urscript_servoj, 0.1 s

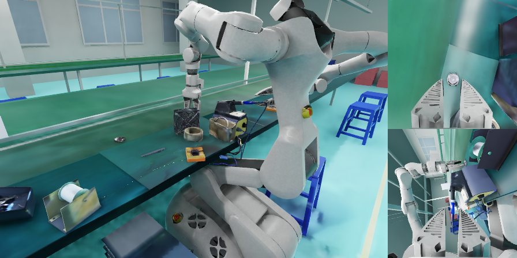R joints -163 -35 58 -129 117 -66 40, 153 -182 188, 47 87 -14, -22 -4 -97, 40. L joints -39 -9 124 -66 -87 62 -35, 490 -71 44, 1 0 -100, -98 -19 -1, 55. Camera -287 745 462, 62 -67 -40, -73 -69 1
servoj([-2.8468, -0.6038, 1.0119, -2.2502, 2.0378, -1.1454, 0.6995]) # right
rq_move(170) # right
servoj([-0.6893, -0.1579, 2.1601, -1.1480, -1.5120, 1.0770, -0.6065]) # left
rq_move(137) # left

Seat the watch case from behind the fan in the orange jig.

rq_move(168) # right
servoj([-0.6719, -0.1572, 2.1645, -1.1462, -1.5135, 1.0703, -0.5934]) # left
rq_move(136) # left
